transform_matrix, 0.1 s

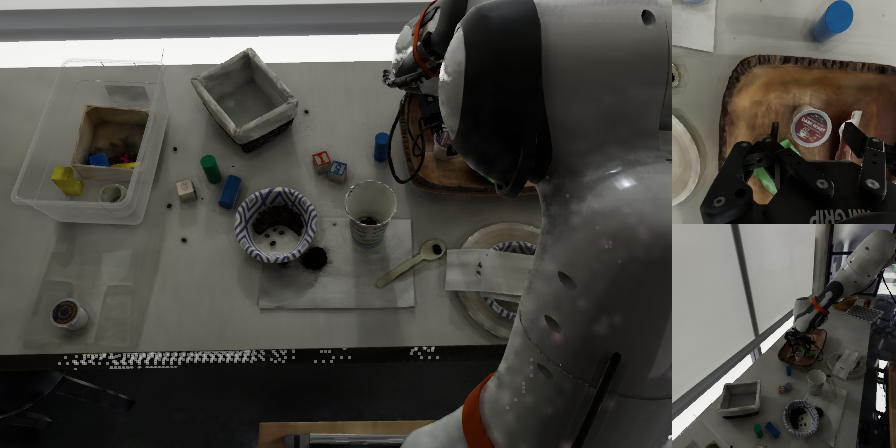R 593 -36 78, 2 6 -100, 99 13 3, 76. Camera -2 171 870, 46 0 -89, -1 -100 -1
matrix: -0.136 0.990 0.022 0.593 0.989 0.135 0.061 -0.036 0.057 0.030 -0.998 0.078; gripper: 0.076

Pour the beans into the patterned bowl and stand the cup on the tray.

matrix: -0.053 0.997 0.058 0.554 0.968 0.037 0.249 -0.020 0.246 0.070 -0.967 0.102; gripper: 0.087
